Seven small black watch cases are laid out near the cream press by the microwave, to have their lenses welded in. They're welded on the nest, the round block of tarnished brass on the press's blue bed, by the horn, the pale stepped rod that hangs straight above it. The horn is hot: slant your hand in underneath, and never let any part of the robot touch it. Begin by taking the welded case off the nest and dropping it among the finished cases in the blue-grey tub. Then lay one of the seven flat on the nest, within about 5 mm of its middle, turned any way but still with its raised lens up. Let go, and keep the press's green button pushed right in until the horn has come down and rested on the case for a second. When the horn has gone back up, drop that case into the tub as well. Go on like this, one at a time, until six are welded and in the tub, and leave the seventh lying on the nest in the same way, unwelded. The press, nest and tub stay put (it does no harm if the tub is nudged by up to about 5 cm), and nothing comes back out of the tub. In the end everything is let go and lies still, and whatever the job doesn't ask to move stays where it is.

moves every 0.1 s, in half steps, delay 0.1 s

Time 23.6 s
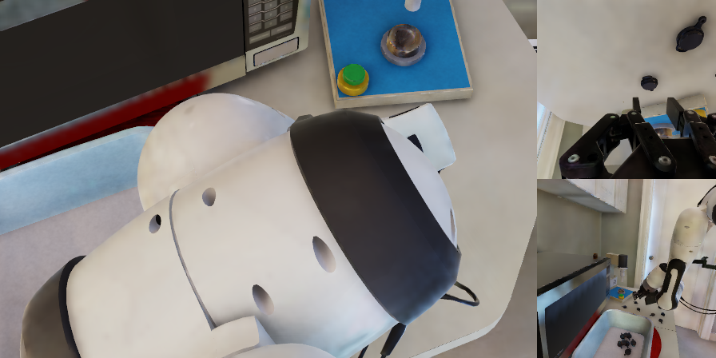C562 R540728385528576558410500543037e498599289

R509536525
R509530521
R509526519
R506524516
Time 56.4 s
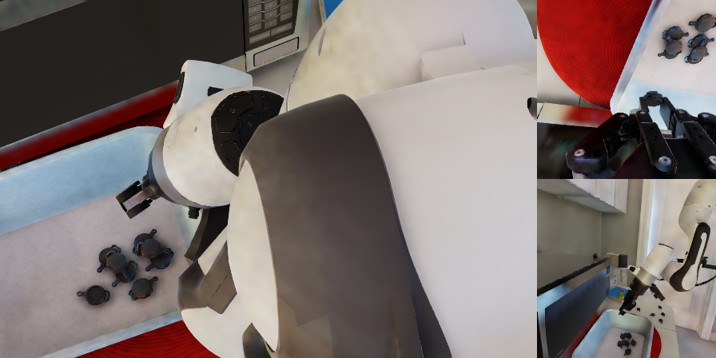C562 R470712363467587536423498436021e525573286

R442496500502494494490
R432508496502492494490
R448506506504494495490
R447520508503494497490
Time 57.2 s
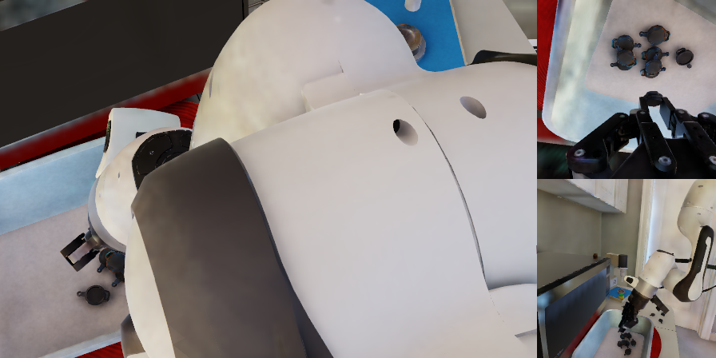C562 R456720352467590529431498428021e516576286

R457514541510496502490
R459510541509496504490
R463506543509498504490
R465502544511498505490
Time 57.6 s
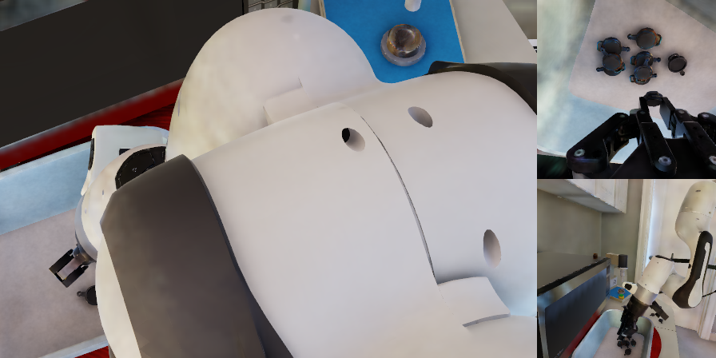C562 R453724350467590527433498426021e512580287

R466496545511498505490
R466496545510498502490
R468496545510500502490
R466498545510500502490
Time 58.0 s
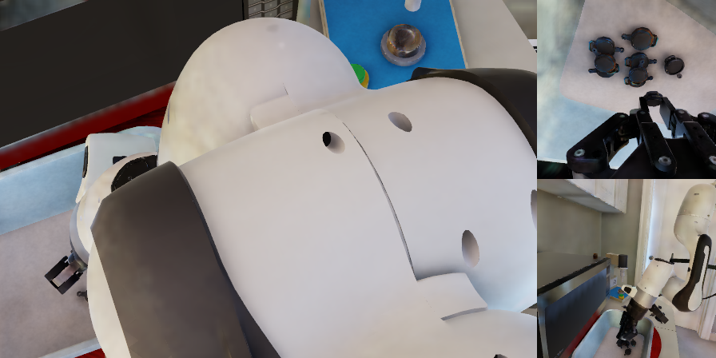C562 R451726349466590527435498424021e511582288

R469498543510500502490
R471494544509500504516
R476490547509500504516
R480486548509502504516
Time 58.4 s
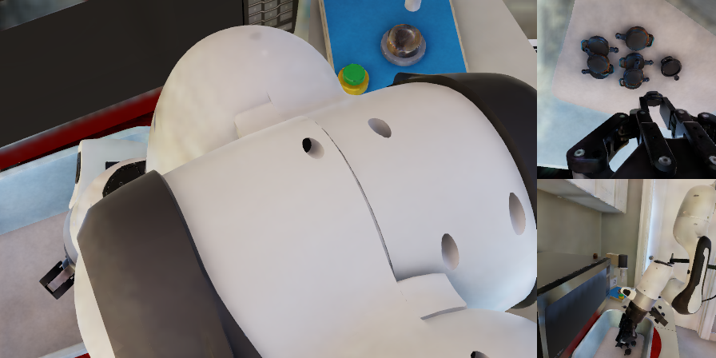C562 R449728348466590527435498424025e510583288

R480484548509502504507
R480482548509502504500
R482486542509502504500
R486492529506500502500
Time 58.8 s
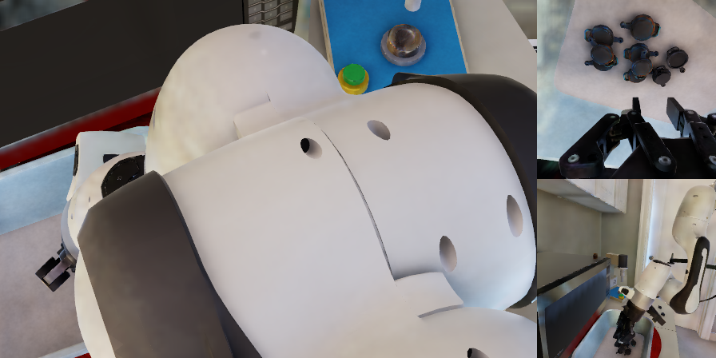C562 R448727352465589529435499424037e509584288

R492498514
R497502503
hold
R502500496
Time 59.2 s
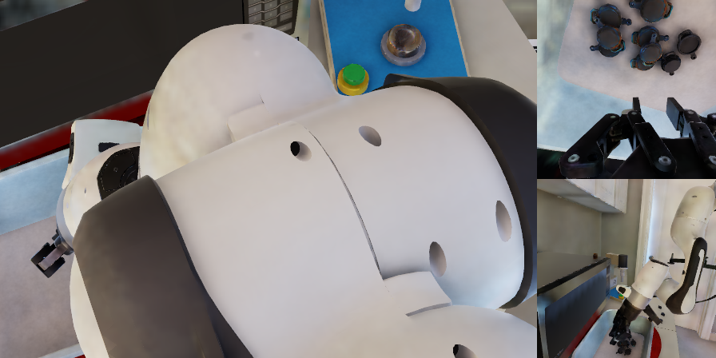C562 R446726355464588531435500424037e509585289

R502498496
R502498496
R502498496
R502498496
R502498496
R502498496
R502498496
R502498496
R502498496
R502498496
R502498496
R502498496
R503498497
R503498497
R503498497
R503496499
R503496499
R502496501
R502496501
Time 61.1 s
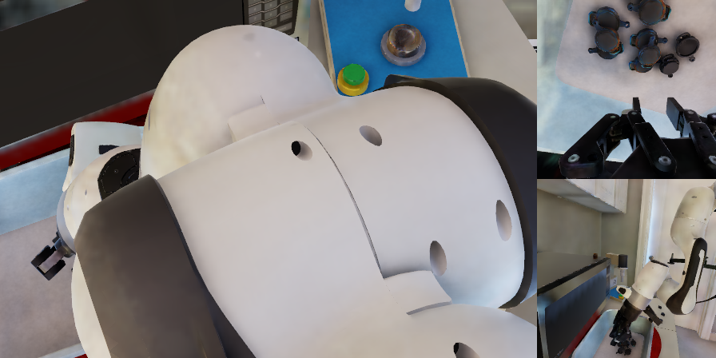C562 R446727354464588530435500424037e509585289

hold
hold
hold
hold
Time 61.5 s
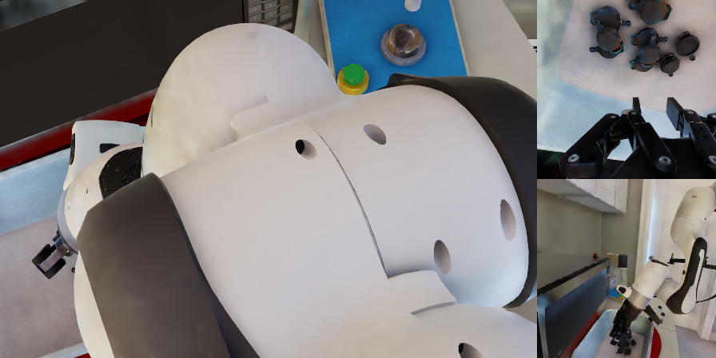C562 R446726354464588530435500424037e509585289

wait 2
R511490505502504501500
R521478511502508501500
R543456522504516502500
R559436531505524504500
R580418542506532507500
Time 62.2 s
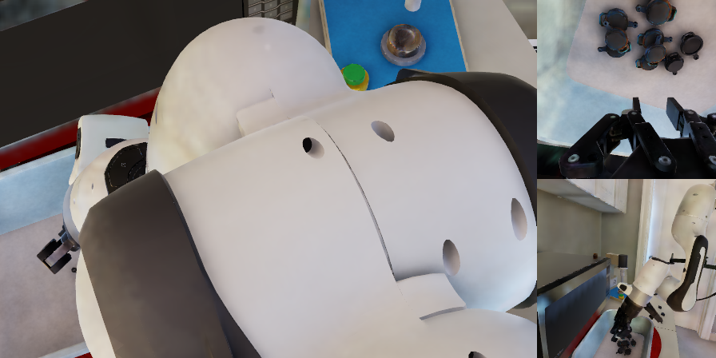C562 R450723356465588532434501425037e510582288

R596408546505538509500
R598420545505538509500
R596436540505536509500
R591452538505534509500
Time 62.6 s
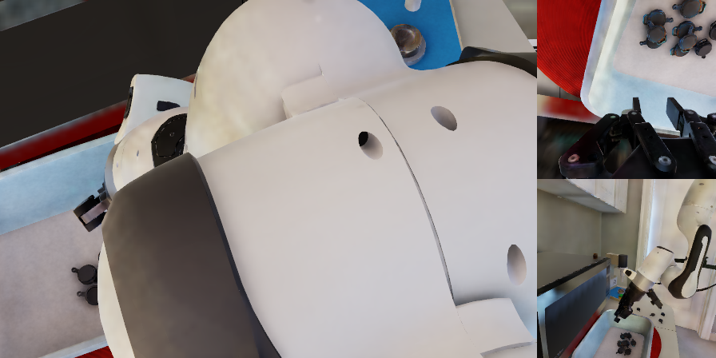C562 R463712364468586540424502435037e514574285

R561472525503528508500
R559484529503526508500
R562492534505526509500
R575494544507528509500
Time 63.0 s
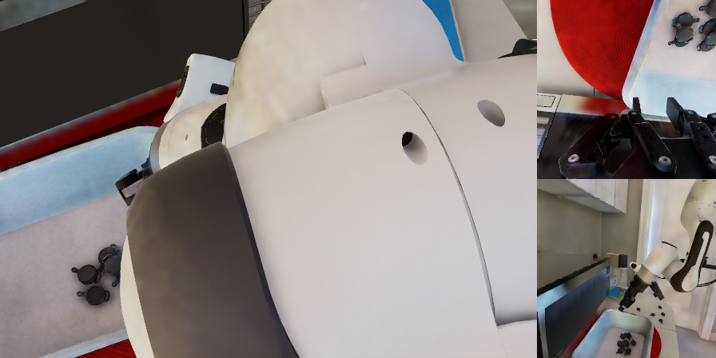C562 R475708368472585545417502445037e517570283

R560496538506524507500
R561506540506524507500
R562516543508526508500
R568526550508528508500
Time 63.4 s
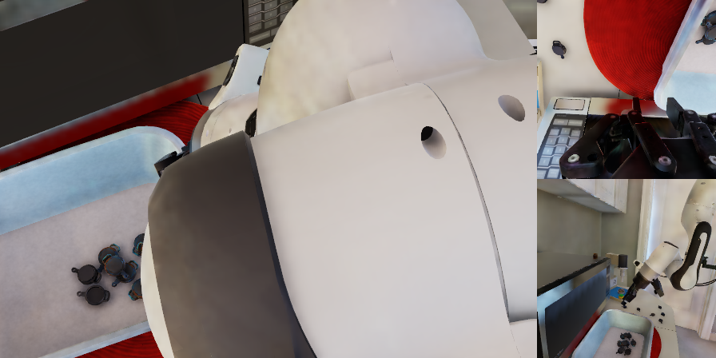C562 R486707372476584549412502453037e519571283

R552528541508524508500
R551538545508524508500
R550546551510524508500e497560538
R560554559510526506500e499572543
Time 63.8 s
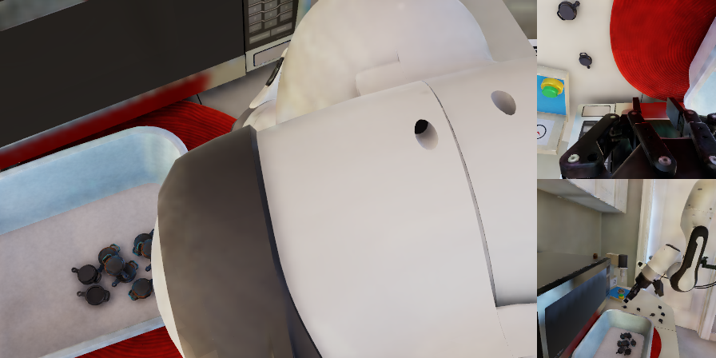C562 R496710375480582553407502463037e519573285

R544548555510520506500
R546554556511518505500
R545556558512518503500
R545556558514518504500
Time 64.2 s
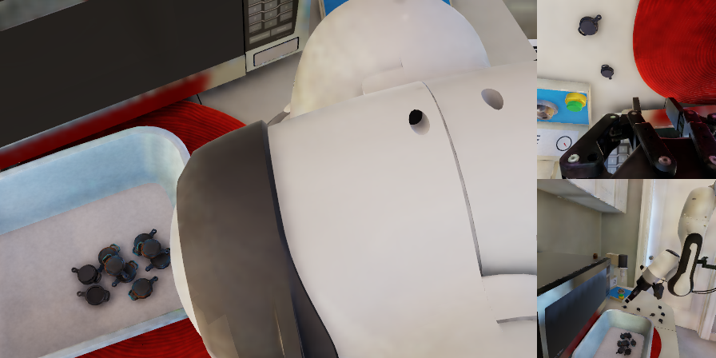C562 R505715379485581556403500474037e520579289

R534546553512514503500
R531542550513512501500
R528538546511512500500
R525532545511510500500
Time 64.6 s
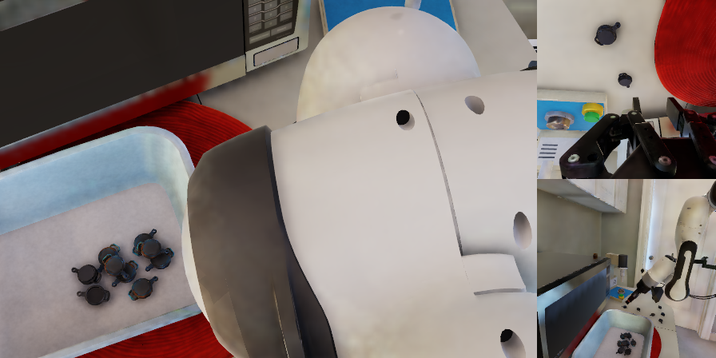C562 R511721383489580559402500481037e520585292

R520530541510508502500e501552520
R514526538510508502500
R511522535510506502500
R508520534510506502500
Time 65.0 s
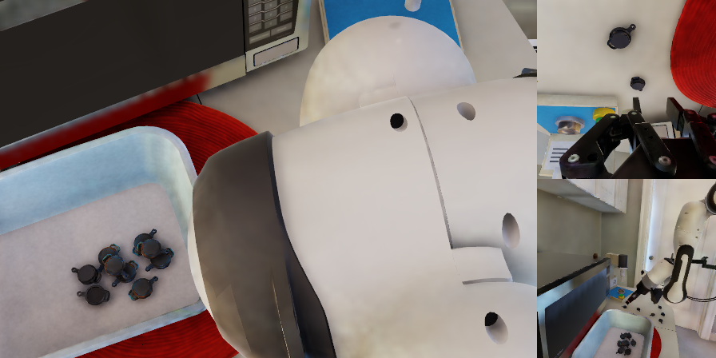C562 R515724385491579560401500485037e521589294

R506520533510504502500
R509520532510506502500
R509520532508506501500
R504518528508504501500
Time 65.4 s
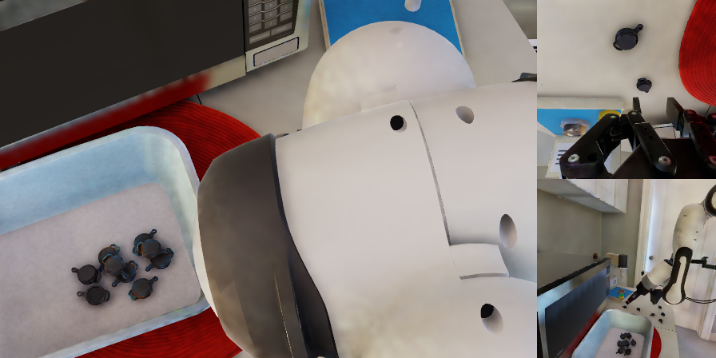C562 R517726386493579561401500488037e521591295

R500514526509502499500
R496512524509500499500
R495510524509500499500
R493510523508500501500
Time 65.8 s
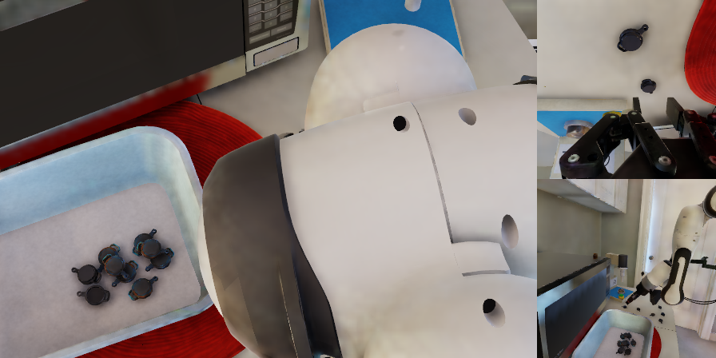C562 R518726387493579561401500489037e521592295

R495510522508500501500
R497510518506500500500
R499510513
R499504508
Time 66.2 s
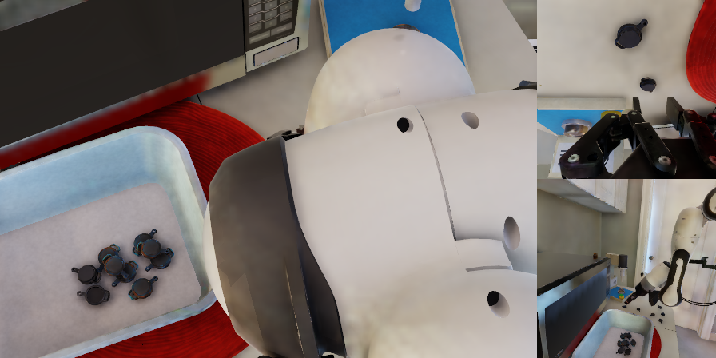C562 R517727389493577563401500489037e522594296

R498498506
R498492504
R497490501
R498492499
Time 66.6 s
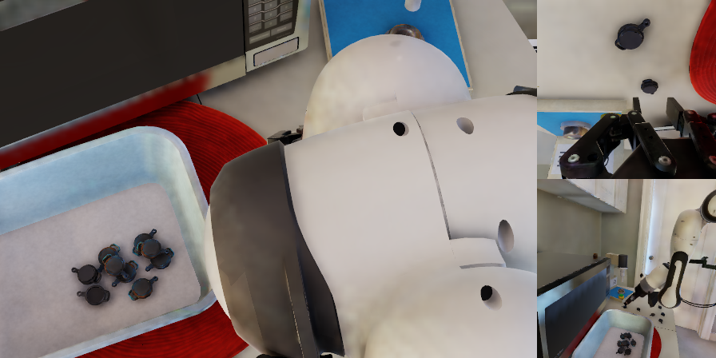C562 R517729390493577564401500489037e522596296

R499492497
R499494497
R501494498
R501494498
R502496496
R502496496
R500496496
R500498496
R500498496
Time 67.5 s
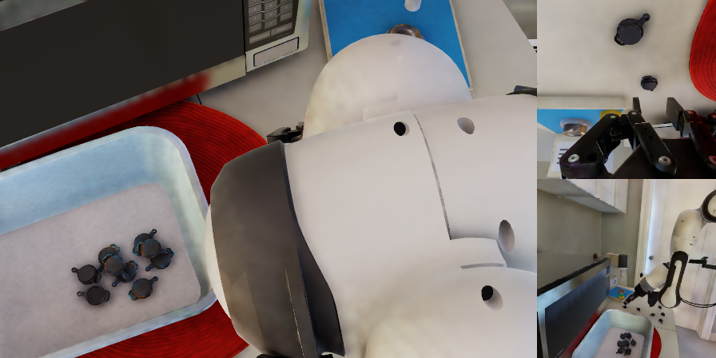C562 R517728390493576565401500489037e522596296

R500500494
R501502492
R501504492
R500504494
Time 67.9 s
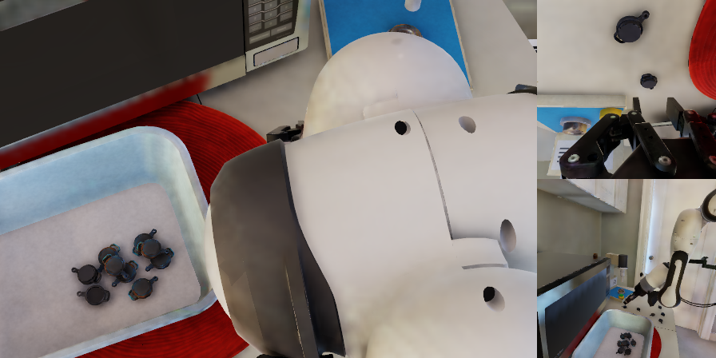C562 R517727390493576565401500489037e522595296

R502504496
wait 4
R500512511
R498522521
R497532527
R496540535
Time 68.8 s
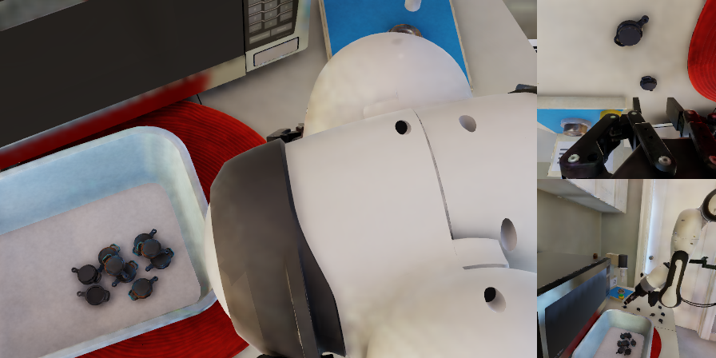C562 R517728390493576564401500489037e522595296

R497542533
R498544532
R497544527
R498544525
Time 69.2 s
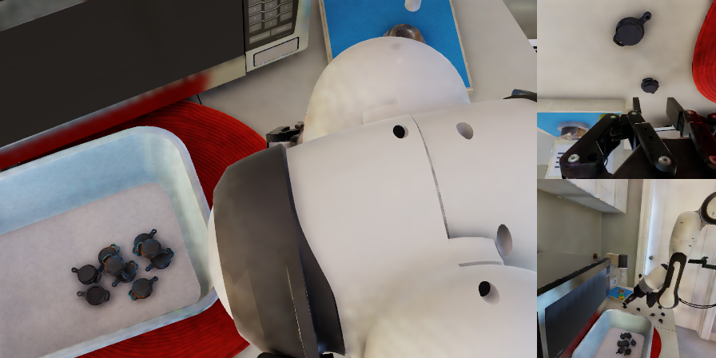C562 R517730392493576564401500489037e522598297

R497544523
R498538521
R498536514
R498534510
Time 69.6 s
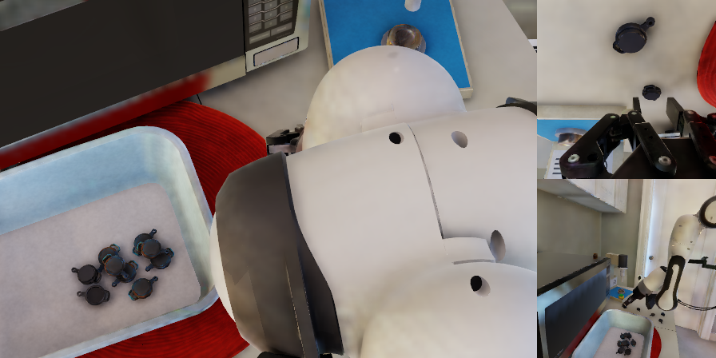C562 R517733392493576564401500489037e522601298

R498532510
R497530512
R498526514
R498524516
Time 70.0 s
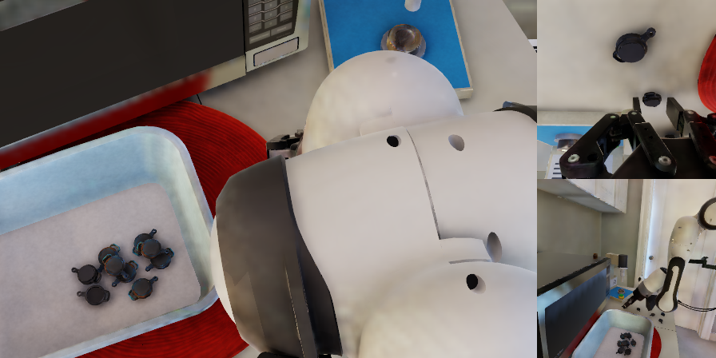C562 R517735392493577564401500489037e522602298

R498522516
R498520516
R498520514
R498520514
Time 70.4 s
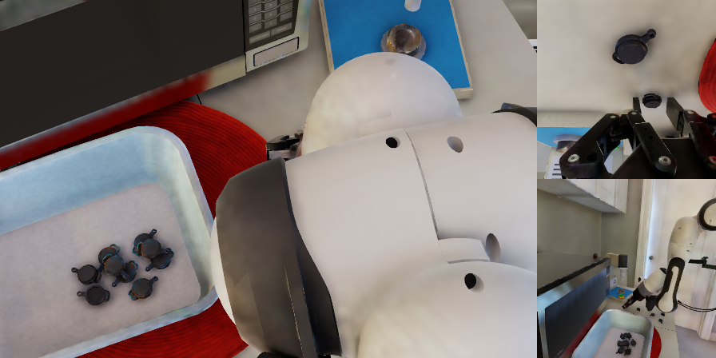C562 R517735392493577564401500489037e522603298

R499518513
R498514510
R498512504
R500512500
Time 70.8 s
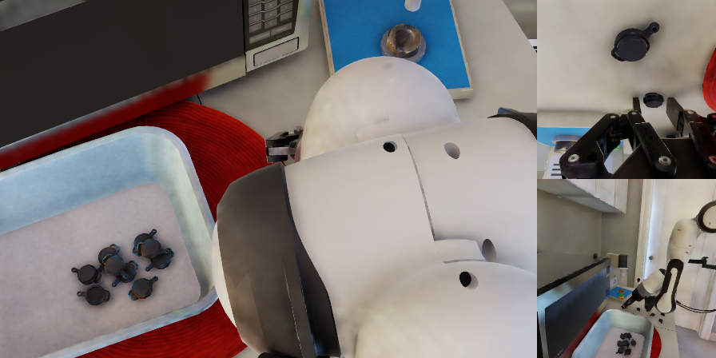C562 R517736394493576565401500489037e522605298

R500512496
R500512496
R500512494
R500512494
R500504494
R500496494
R501490492
R501482492
R501484492
R502486490
R502486490
R502486490
R502492490
R502496490
R502502490
R502506490
R502510490
R502514490
R502514490
R502514490
R502514490
R502514490
R502514490
R502514490
R502514490
R502514490
R502508490
R502504490
R502498490
R502492490
R502488490
R502482490
R502484490
R502486490
R502486490
R502486490
R502492490
R502496490
R502502490
R502506490
R502510490
R502514490
R502514490
R502514490
R502514490
R502514490
R502514490
R502514490
R502514490
R502514490
R503504488
R502492486496500500500
R502482484494500500500
R502472479492500499500
R503468473487500499500
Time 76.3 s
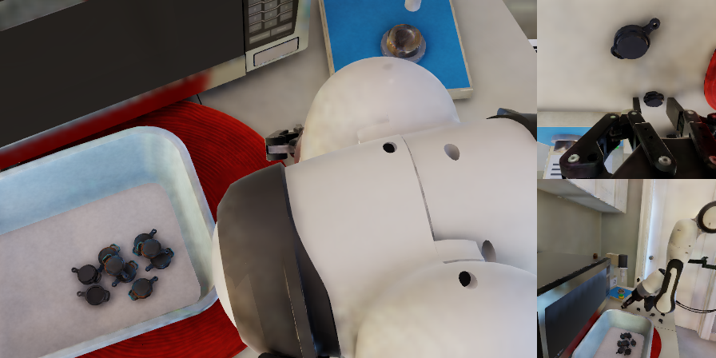C562 R517736394493576565401500489037e522605298

R503464471487500499500
R500470485491498501500
R496478498
R496482505
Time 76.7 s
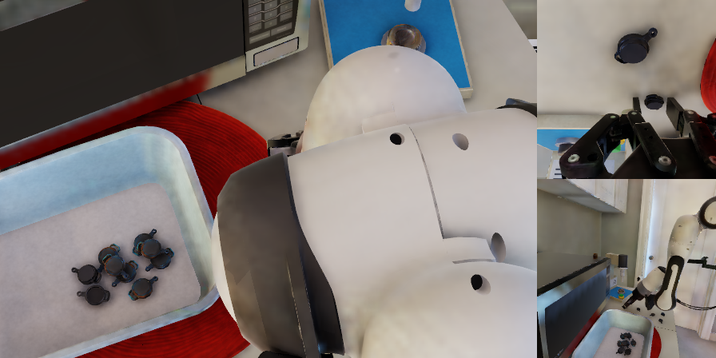C562 R517736392494579560401501490037e523601298

R494488508
R495492513
R492492514
R494498515
R494504515
R494504515
R494508515
R493512512
R493512512
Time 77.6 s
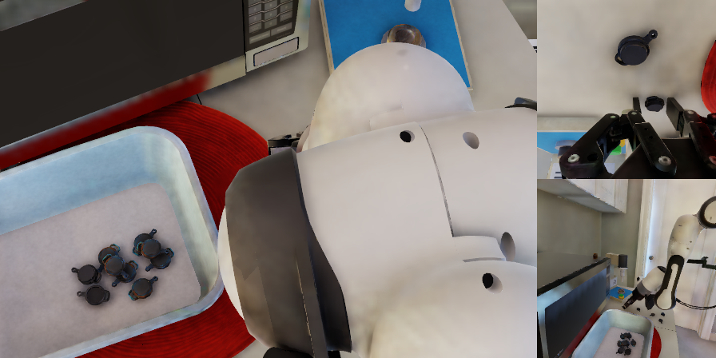C562 R518736392494580559400500490037e523601298

R493512512
R494512510
R494512510
R494512510
R494512510
R494512510
R494512510
R494504510
R493498512
R494498510
R494498510
R494498510
R494498510
R494498510
R494498510
R496498509
R497498507
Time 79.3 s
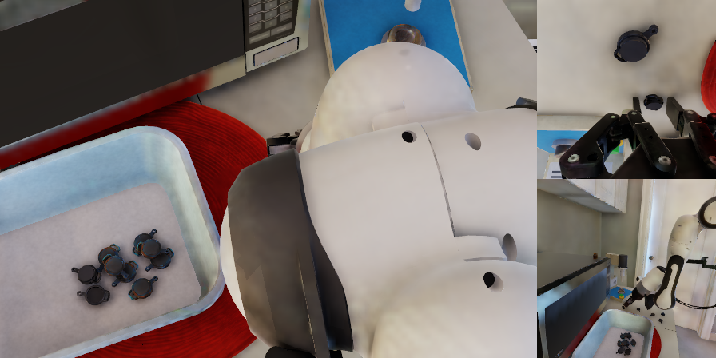C562 R517736393493580560401500488037e524601298

R498498506
hold
hold
hold
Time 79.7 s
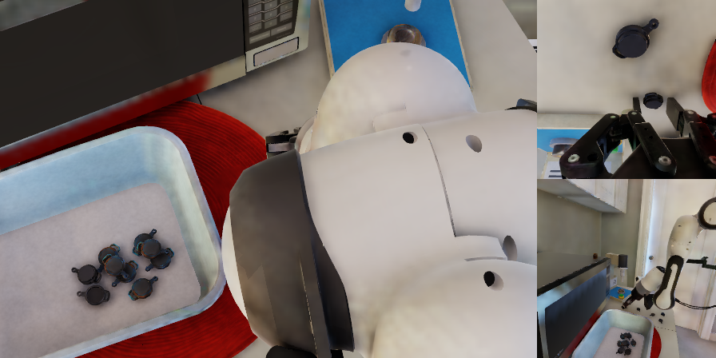C562 R517736393493580560401500488037e524602298

hold
hold
R501500498500500500494
R501504498500500500494
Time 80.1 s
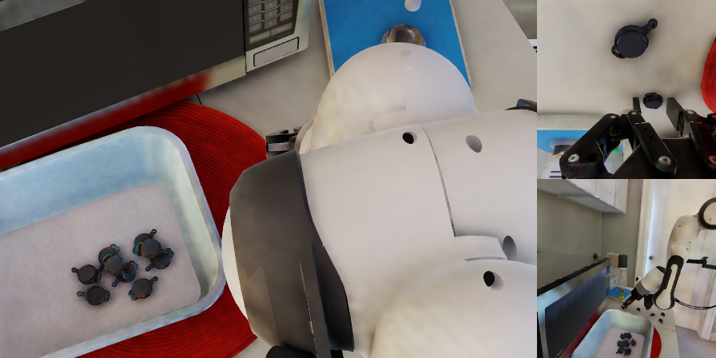C562 R517736394493580560401500489036e524602298

R503504499500500500478
R505504498501500498483
R505504498499500497486
R505504498499502497492
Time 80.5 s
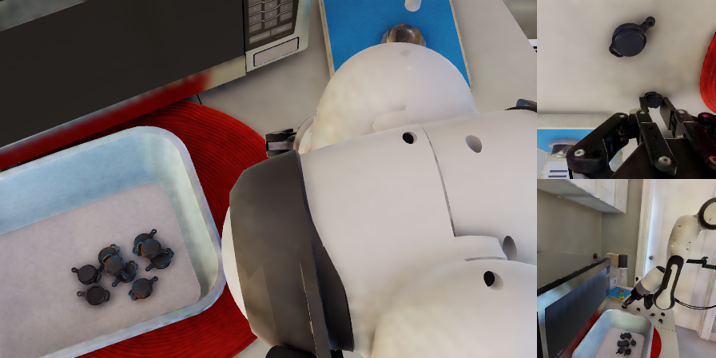C562 R516736394493580560401500488022e524602298

R505504498499502497492
R505504498499502497492
R505504498
R505504498
R505504498
R505504498
R509488499
R510472502
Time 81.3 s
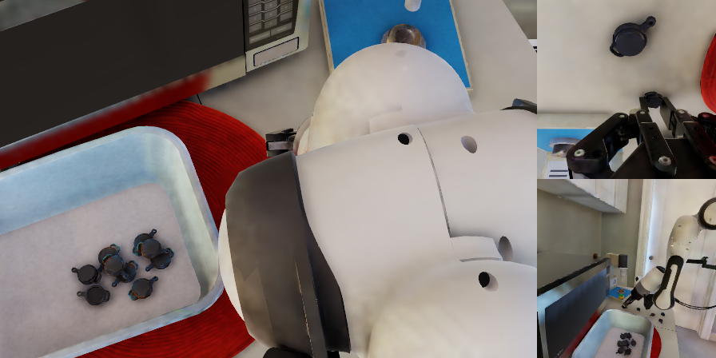C562 R516736394493580560401500489022e523602298

R517444507
R520414510
R538386524
R557370530501500503490
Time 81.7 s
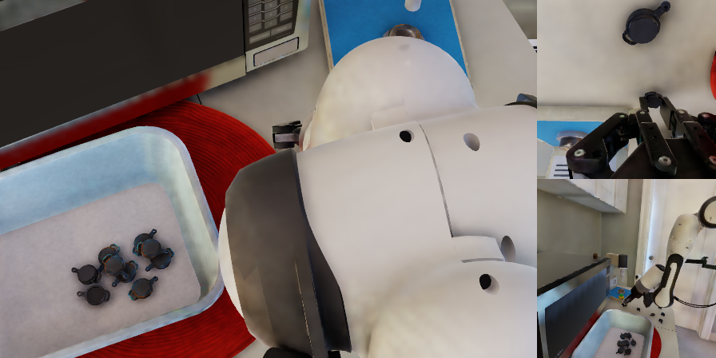C562 R519733396495579560401502490022e524600298

R572392534
R581420534502500505490
R578446532
R548466524503498503490
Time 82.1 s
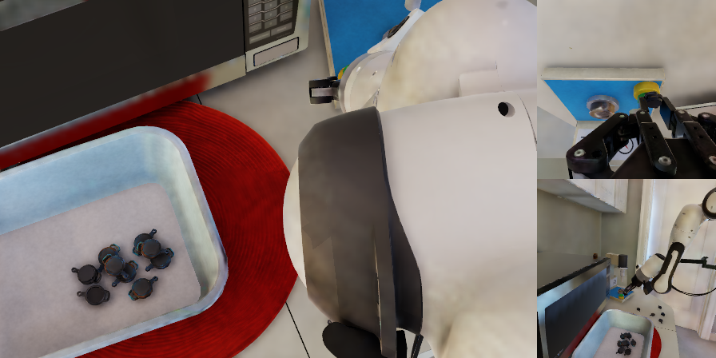C562 R531721403497579561400502492022e533592296

R542472535505496504490
R542472545507494503490
R542474550507494503490
R546484562508496501490
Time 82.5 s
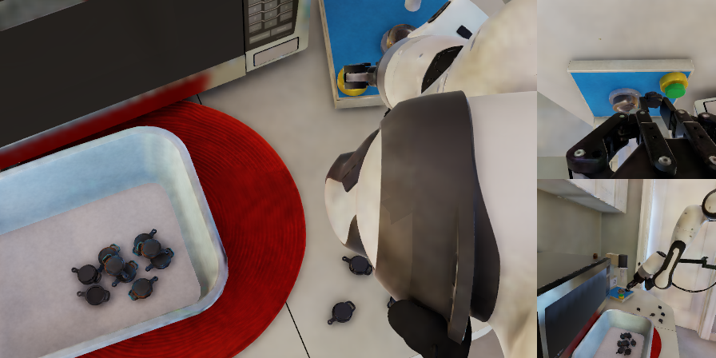C562 R540719406496579561400501493022e541592296

R543494570508496501490
R523494559506494500490
R505502561506492500490
R497504559506492500490
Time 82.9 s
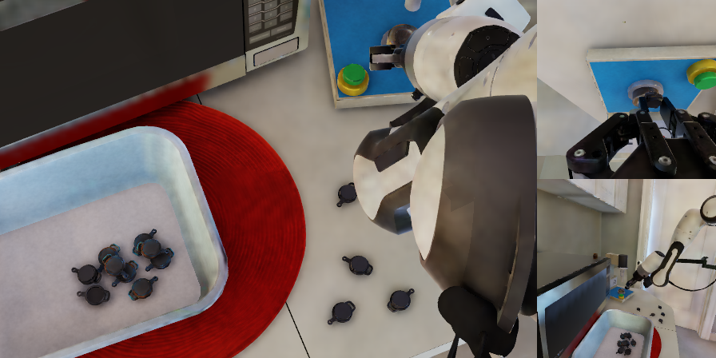C562 R547720413497578562400500495022e548597297

R493504558506492500490
R494504556507492499490
R496502550507492499490
R497498544507492499490
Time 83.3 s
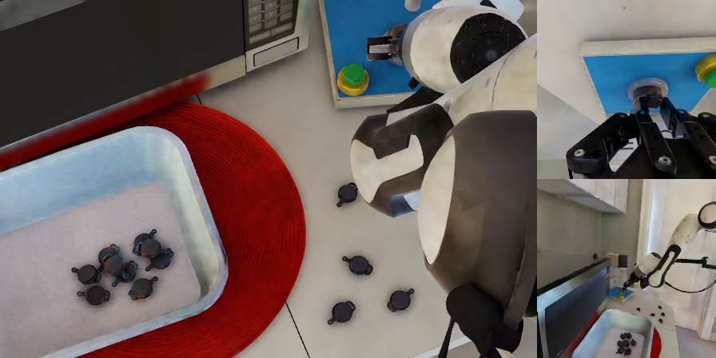C562 R546723418496578562400499495022e550603298

R497496538507492499490
R499494534507492499490
R501490529505492498490
R500494526505492498490
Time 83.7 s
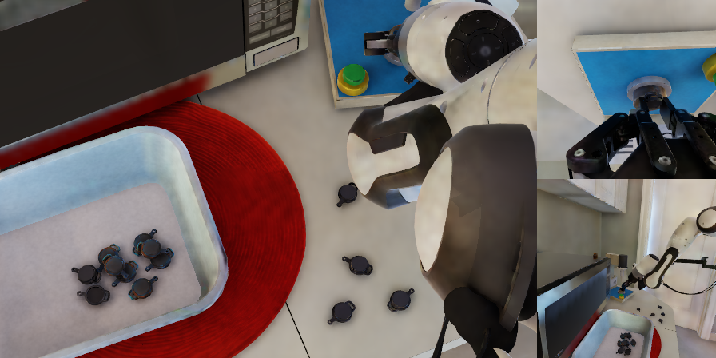C562 R546725422496578563400499494022e550608299

R500498526505494498490
R500498522505494498490
R499498517503494499490
R499498513503494499490
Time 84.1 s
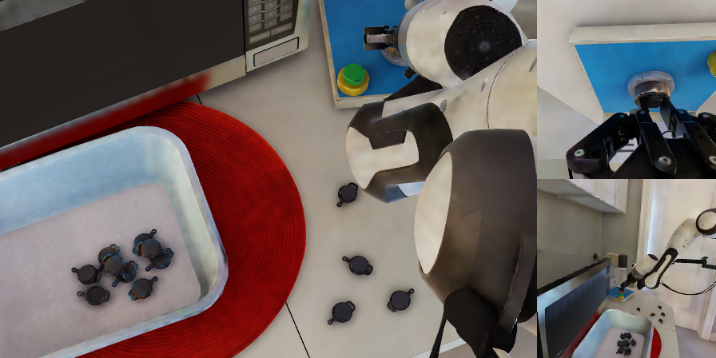C562 R546725424496577563400499494022e550610299

R498498510503492499490
R499498508503492499490
R499498508503492499490
R499498508503494499490
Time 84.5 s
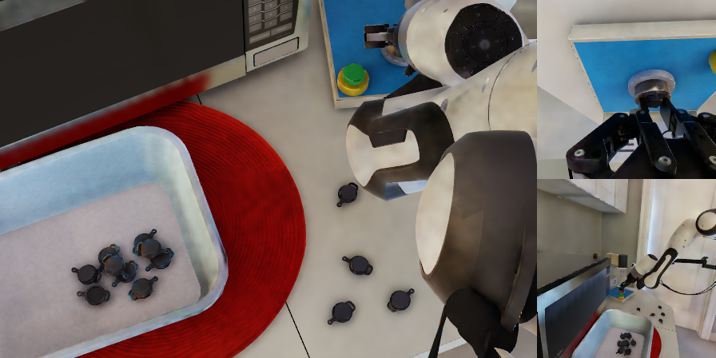C562 R546725424496577563400499494022e550610299

R499498508503494497490
R499498508503494497490
R498490506503494497490
R498482504503494497490
R500478496503494497490
R500476489503494497490
R500476489503494497490
R500476489503494497490
R500476489503494497490
R499480491503494497490
R500484496503494499490
R496490500
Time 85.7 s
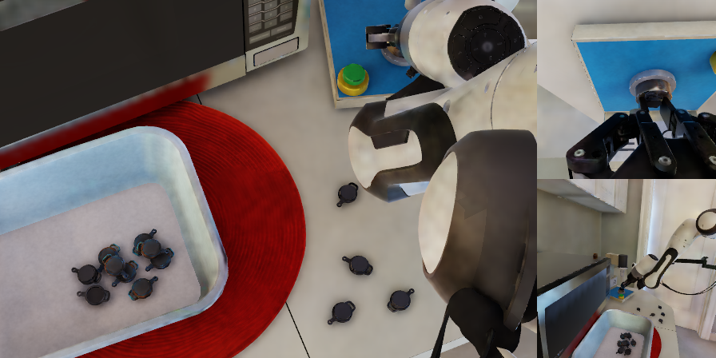C562 R547724424496577564400500494022e551610299

R496494505
R495498507
R495502511
R495502511
R495502511
R495502511
R496502509
R498502510
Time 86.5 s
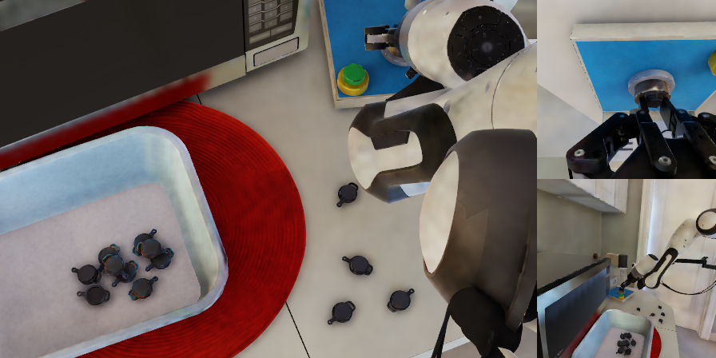C562 R546724424495577564400500492022e551610299

R502502510
R503502508
R500500504
R499500502
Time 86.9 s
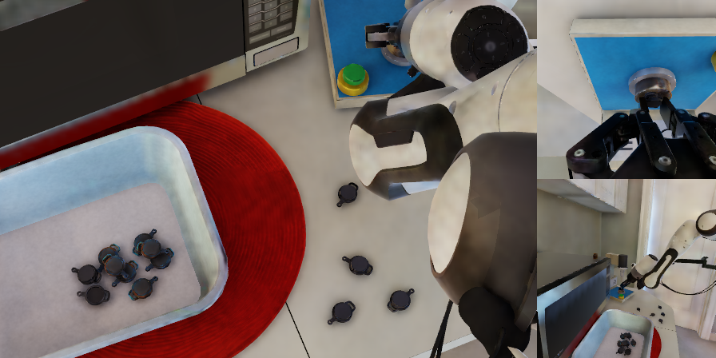C562 R546725425494576564400500492022e552611299

hold
hold
hold
hold
R499500497499500497516
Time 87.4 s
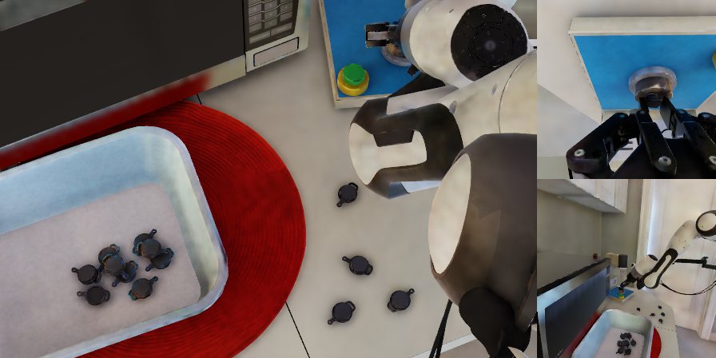C562 R546725426494576564400500492022e552612299

R499500497499500497516
R499500497499500497516
R501500498499500497507
hold
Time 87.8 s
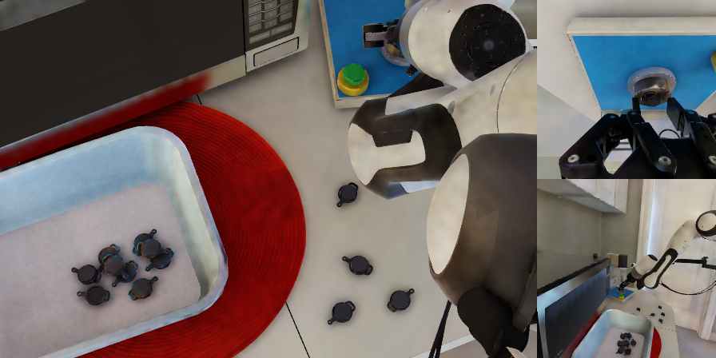C562 R546725426494577564400500491038e552612299

hold
R503498499
R503498499
R503498497
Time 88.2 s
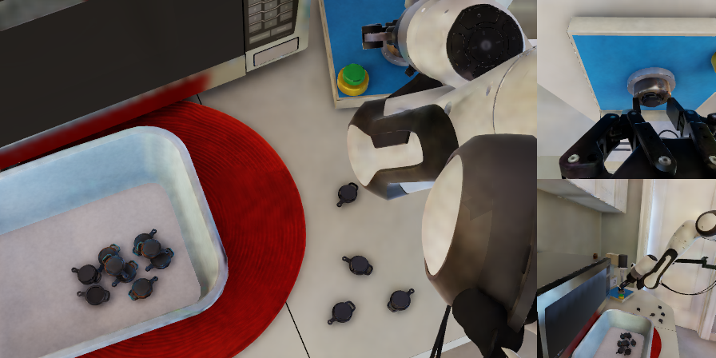C562 R546725426495577564400501491037e551612299

R503498497
hold
R502488490
R501480483
